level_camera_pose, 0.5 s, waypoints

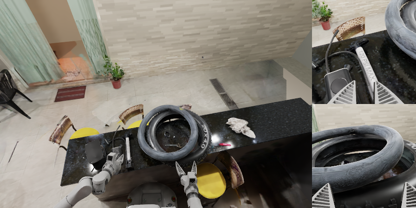R 200 1113 421, -1 35 94, 100 0 1, 119. L -281 1113 476, 10 66 74, 99 1 -15, 28. Camera 1269, -1 75 67, 100 1 0
R550778355499535594600500501119 L430778369510566574599501485028

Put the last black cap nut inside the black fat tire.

L418795345491568573599501511029
